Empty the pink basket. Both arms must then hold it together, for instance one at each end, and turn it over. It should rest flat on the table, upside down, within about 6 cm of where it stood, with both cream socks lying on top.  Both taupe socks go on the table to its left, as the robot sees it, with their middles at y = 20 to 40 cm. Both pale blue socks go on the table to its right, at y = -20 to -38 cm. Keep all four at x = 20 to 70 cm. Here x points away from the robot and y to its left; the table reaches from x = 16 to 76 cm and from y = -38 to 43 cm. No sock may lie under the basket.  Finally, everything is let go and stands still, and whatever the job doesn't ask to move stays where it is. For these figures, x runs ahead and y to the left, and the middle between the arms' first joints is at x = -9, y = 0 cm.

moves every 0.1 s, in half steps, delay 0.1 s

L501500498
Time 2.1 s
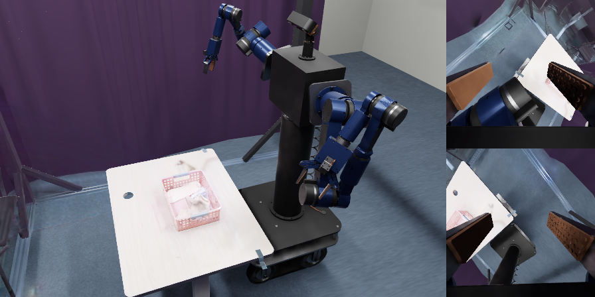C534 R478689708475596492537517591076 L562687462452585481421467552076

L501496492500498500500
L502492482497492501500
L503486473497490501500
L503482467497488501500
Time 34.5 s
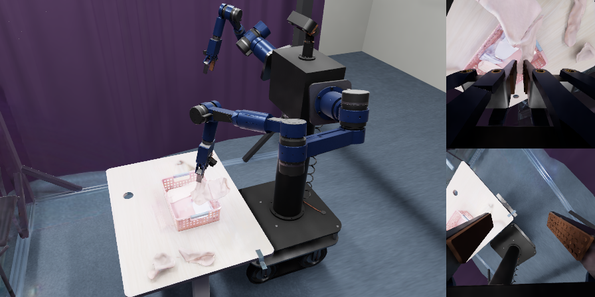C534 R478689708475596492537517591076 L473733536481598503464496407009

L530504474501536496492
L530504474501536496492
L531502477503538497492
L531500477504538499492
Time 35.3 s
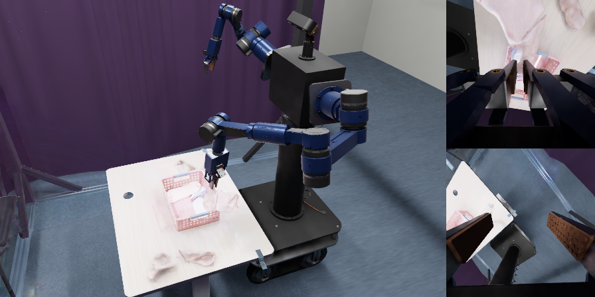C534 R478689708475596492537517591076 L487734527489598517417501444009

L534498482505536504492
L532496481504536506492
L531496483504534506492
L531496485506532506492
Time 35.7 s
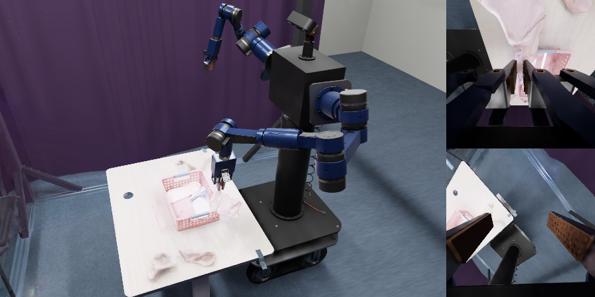C534 R478689708475596492537517591076 L495733523492597523404499470009

L531494485506532506492
L528494486506532506492
L525494488506530508492
L527494488506528508492
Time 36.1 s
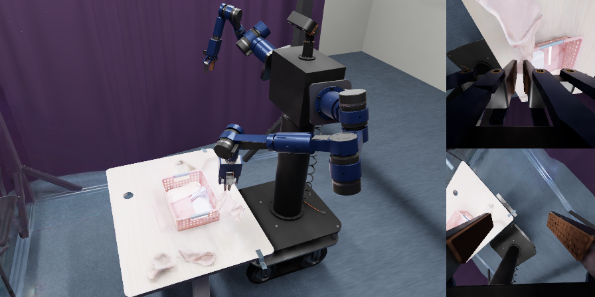C534 R478689708475596492537517591076 L501732521493595530400494496009

L527494490504528508492
L522494491504524508492
L521494495506522508492
L519494494504522508492
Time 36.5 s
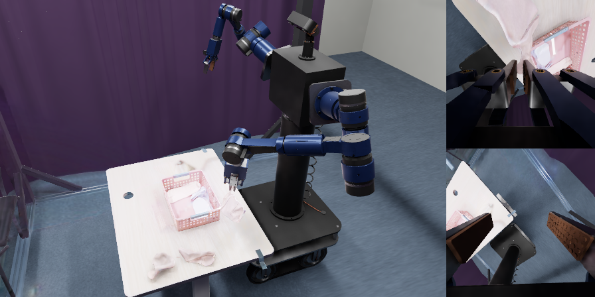C534 R478689708475596492537517591076 L506730520494594535402488516009

L517494493504520508492
L517494495504516508492
L515496495502514507492
L512496496502514507492
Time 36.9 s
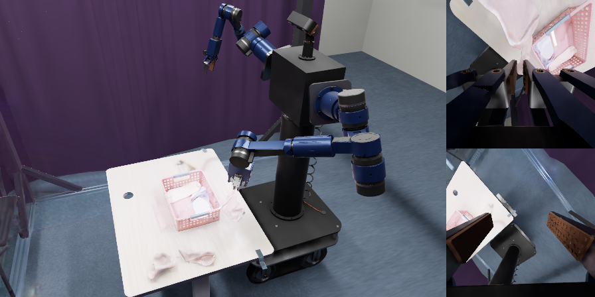C534 R478689708475596492537517591076 L510729519494592538406481530009

L510496497502512505492
L507498498501508503492
L505500498499506502492
L503500499
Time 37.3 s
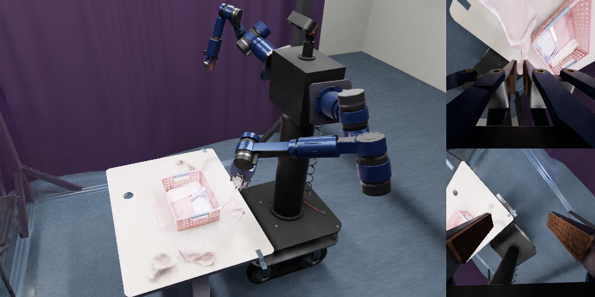C534 R478689708475596492537517591076 L512728518494592540410478537009

hold
hold
hold
hold
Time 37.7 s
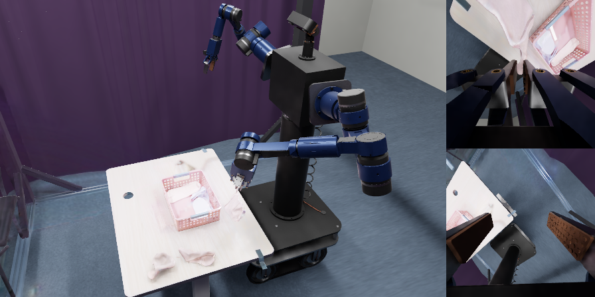C534 R478689708475596492537517591076 L512728518494592540410478537009

hold
hold
hold
hold
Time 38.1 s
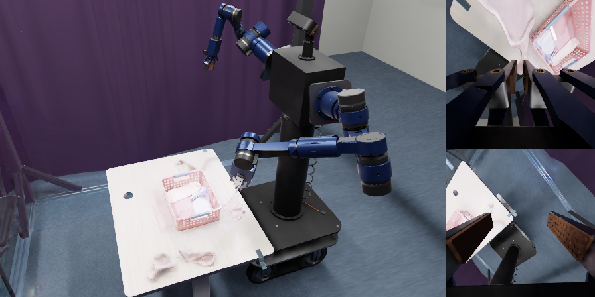C534 R478689708475596492537517591076 L512728518494592540410477537009

L496532499
L492608497
L504662501
L518636504
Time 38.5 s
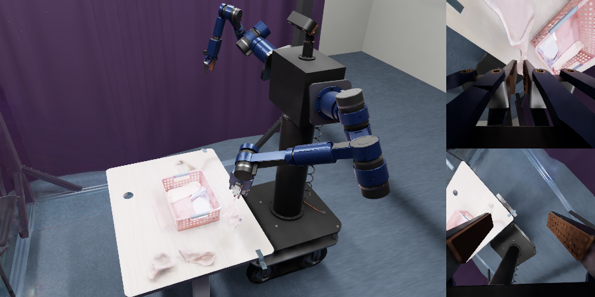C534 R478689708475596492537517591076 L511743518493591540410477537009

L518562504
L508512503
hold
hold
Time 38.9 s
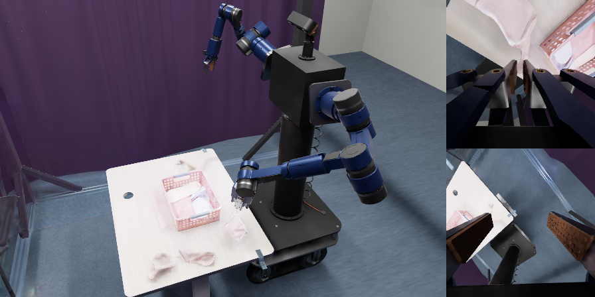C534 R478689708475596492537517591076 L513756519494591540410478538009

hold
hold
hold
hold
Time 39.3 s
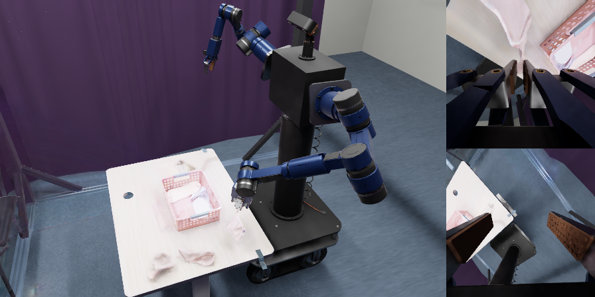C534 R478689708475596492537517591076 L513756519494591540410478538009

L508516496
L527554484502500501492
L555594470
L576612463
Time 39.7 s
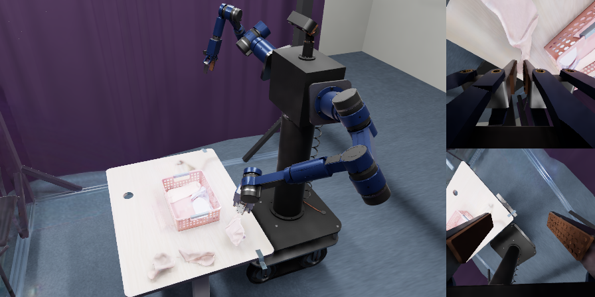C534 R478689708475596492537517591076 L517763517493591541411476538009

L580602464
L562568475
L527526490
L507506498
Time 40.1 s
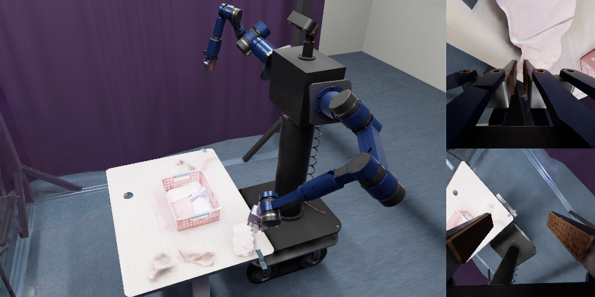C534 R478689708475596492537517591076 L529780511494591541410477538009

hold
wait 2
L500498500500500500523
L500496500500500500523
L500492500500500500518
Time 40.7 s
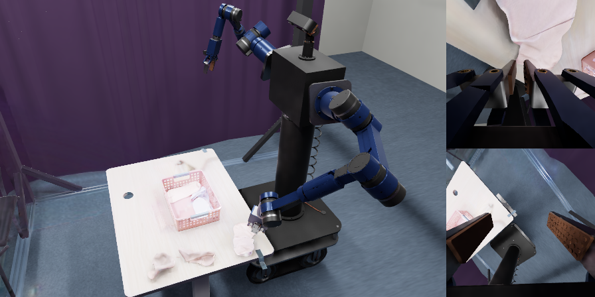C534 R478689708475596492537517591076 L530781510494591541410477538019

L498486499
L498478499
L498474499
L499484497
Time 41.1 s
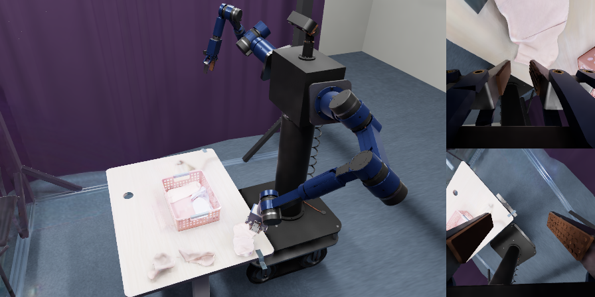C534 R478689708475596492537517591076 L529778510494591540410477538029

L501496498
hold
hold
L495494502503484491500
L482480511514452471500
